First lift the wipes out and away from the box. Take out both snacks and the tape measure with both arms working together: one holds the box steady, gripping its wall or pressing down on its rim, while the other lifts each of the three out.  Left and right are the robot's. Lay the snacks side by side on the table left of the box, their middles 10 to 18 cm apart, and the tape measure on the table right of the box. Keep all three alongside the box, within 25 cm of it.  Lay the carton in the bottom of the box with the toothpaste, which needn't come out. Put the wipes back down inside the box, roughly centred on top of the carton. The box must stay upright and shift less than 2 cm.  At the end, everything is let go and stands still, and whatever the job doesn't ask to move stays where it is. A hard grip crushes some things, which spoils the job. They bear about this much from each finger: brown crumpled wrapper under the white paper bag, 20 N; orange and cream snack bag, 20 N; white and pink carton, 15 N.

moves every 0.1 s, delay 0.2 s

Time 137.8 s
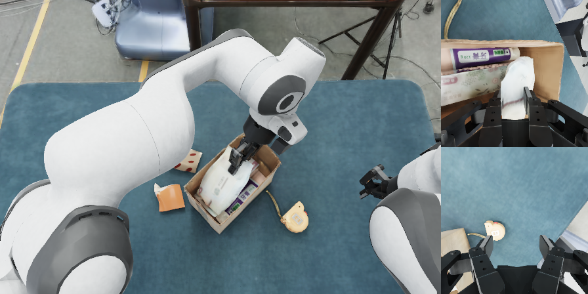C567 R574655279500600500552500414063e560556166 L504683311461582459441443442024e447597259

L504509499502497500490
L504507500502497500490
L504506500502497500490
L504506500502497500490
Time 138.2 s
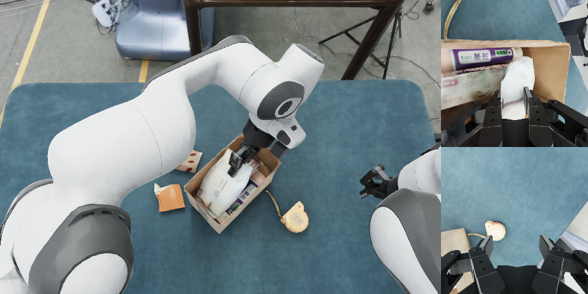C567 R574655279500600500552500414063e560556165 L504685310461582459441443443024e447598259

L504506499502497500490
L503505499
L501504499
hold
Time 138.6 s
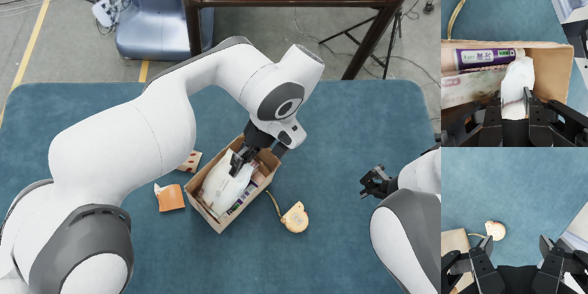C567 R574655279500600500552500414063e560556165 L505686310462583459443444440024e447598260

hold
hold
hold
hold
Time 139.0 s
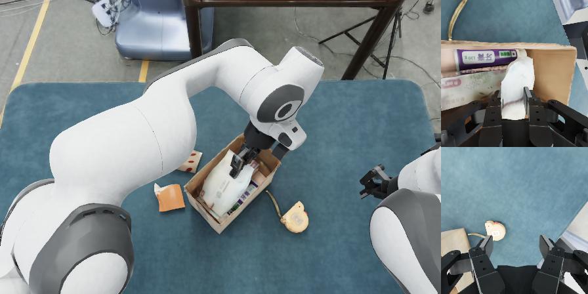C567 R574655279500600500552500414063e560556165 L505687310462583459443444439024e447598260

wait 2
L500499498
L499498497
L498498496501501499490
L497498496
L497500495503501497514
L496503496505500496514
L495509496507500494532
L494513496508500493525
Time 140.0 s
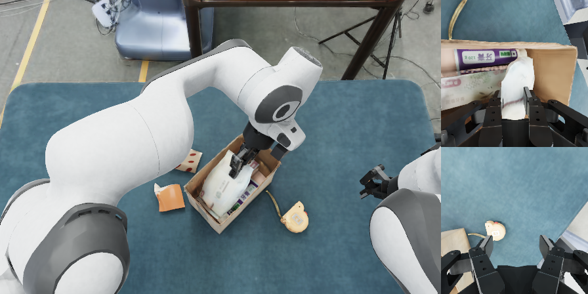C567 R574655279500600500552500414063e560556165 L505687310464584461442446439030e445596259

L492513495507501494529
L492511496507501495517
L492509497507501497519
L494508498507501497508
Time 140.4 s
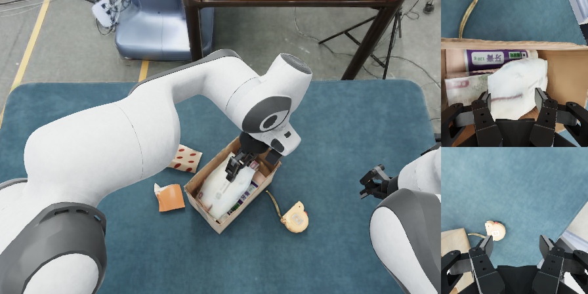C567 R574655279500600500552500414063e560556165 L505692311471590466438456435067e440592258

L495508499507501497506
L496508500507500497500
L496508501507500496510
L496507501507500496510
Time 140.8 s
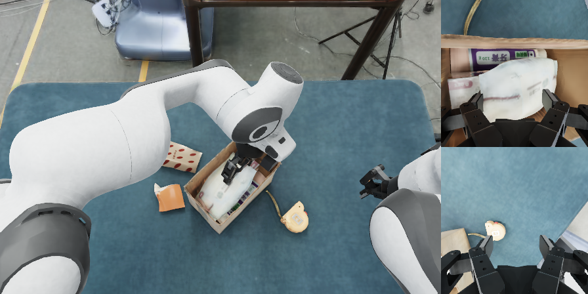C567 R574655279500600500552500414063e560556165 L505696311476593472436463433075e436590257

L496506502507500496509
L497504503507500496500
L498502504508500496500
L499501504508500496500
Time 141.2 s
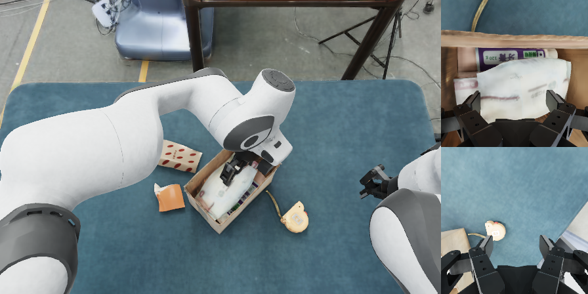C567 R574655279500600500552500414063e560556165 L506699312482596477434471431085e433588257

L499499504509500495500
L499497503509500495500
L498494503510500495500
L498492504510500494500
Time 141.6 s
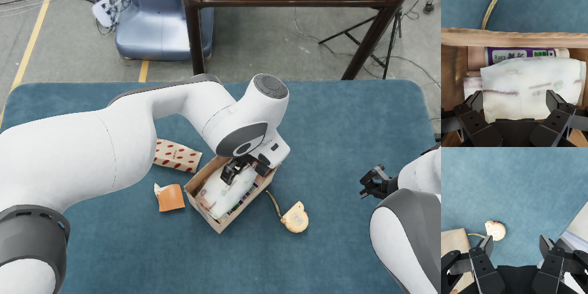C567 R574655279500600500552500414063e560556165 L507700314488598484432480429085e431586256

L497484503510500494500
L496477503511500493500
L493460501508500496500
L490446498506500499500
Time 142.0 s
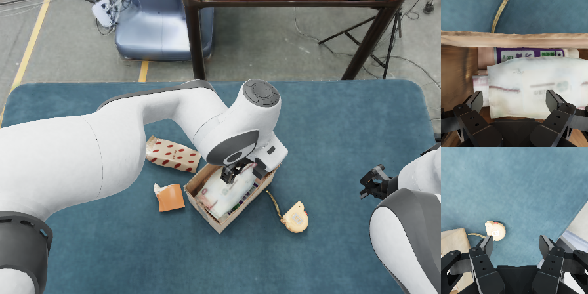C567 R574655279500600500552500414063e560556165 L509697316497600492431492428085e427582252

L485436494504498501500
L481432489501497502500
L457437477500490502500
L436444468499484502500
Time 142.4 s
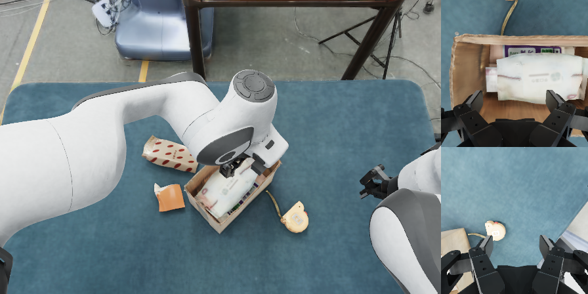C567 R574655279500600500552500414063e560556165 L508682317500600498433499426085e424573243

L419454463500479502500
L427473469501483505500
L429485473503485508500
L444492477504487507500
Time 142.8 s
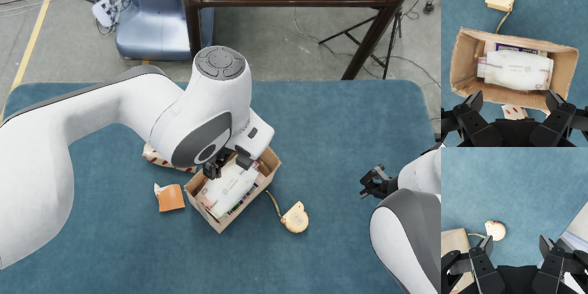C567 R574655279500600500552500414063e560556165 L493664309505600495446499416085e425561224

L438483474504483505500
L425473472506478506500e578508399
L415462467506474505500
L414456462506473503500
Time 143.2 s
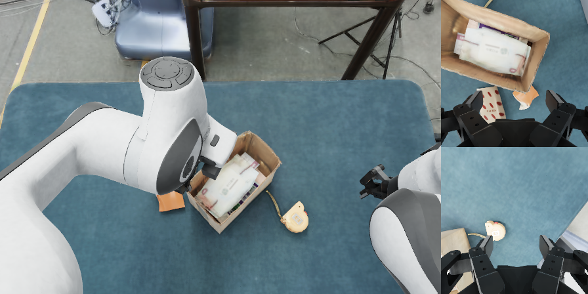C567 R574655279500600500552500414063e560556165 L475663302502600494462496408085e441556199

L444466470505482500500
L473479478504491499500
L498491487502498497500
L511497492500501496500
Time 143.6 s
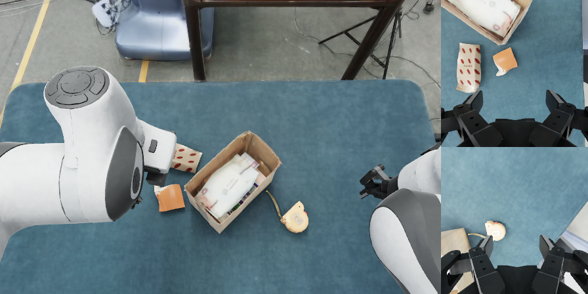C567 R574655279500600500552500414063e560556165 L451653294497600500485499401085e453559180

L513497494500502495500
L512496496500501495500
L509496496500502497500
L504496497
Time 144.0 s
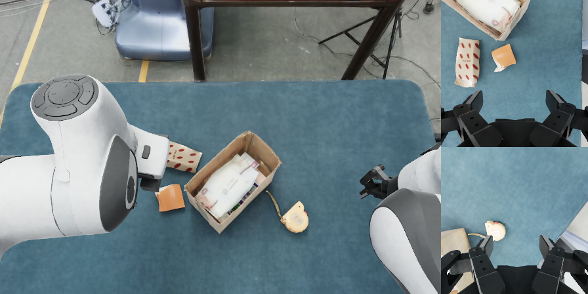C567 R574655279500600500552500414063e560556165 L453653293498600500486500401085e455560176

L501497498
L499497499
L499498499
hold
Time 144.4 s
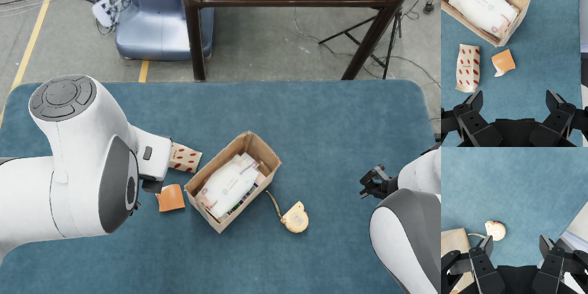C567 R574655279500600500552500414063e560556165 L454653292500600500484500401085e455560176

hold
hold
hold
hold
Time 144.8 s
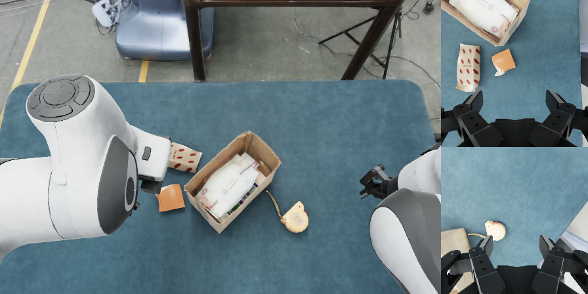C567 R574655279500600500552500414063e560556165 L454652292500600500484500401085e455561175

hold
hold
hold
hold
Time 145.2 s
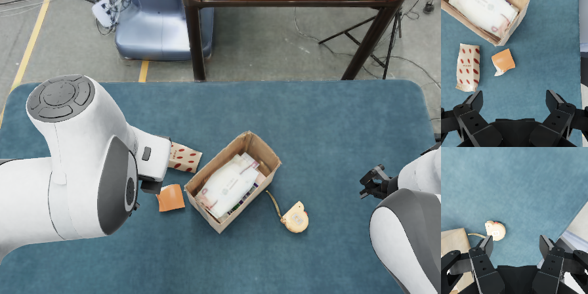C567 R574655279500600500552500414063e560556165 L454652292500600500484500401085e455561175

hold
hold
hold
hold
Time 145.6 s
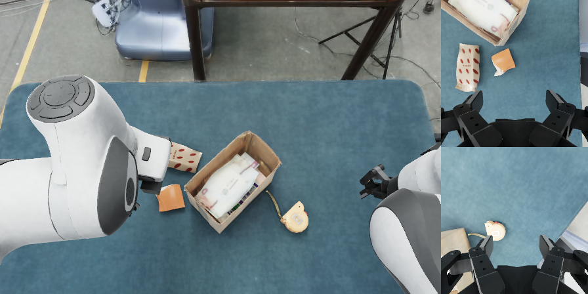C567 R574655279500600500552500414063e560556165 L454652292500600500484500401085e455561175

hold
hold
hold
hold
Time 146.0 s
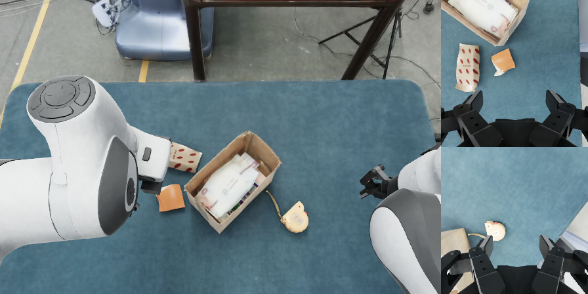C567 R574655279500600500552500414063e560556165 L454652292500600500484500401085e455561175

done
